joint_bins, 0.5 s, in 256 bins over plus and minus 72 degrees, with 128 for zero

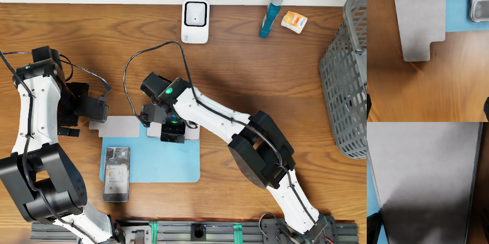R joints 45 134 104 -57 -2 -37, 322 77 17, 1 6 -100, 99 -13 0, 88. L joints 15 106 84 -69 1 112, 330 337 115, -2 -1 -100, -99 14 2, 98. Camera 41 60 919, 31 -1 -95, -5 -100 0

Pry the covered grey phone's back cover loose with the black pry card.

124 105 109 141 122 125 231 115 124 121 130 128 115 254
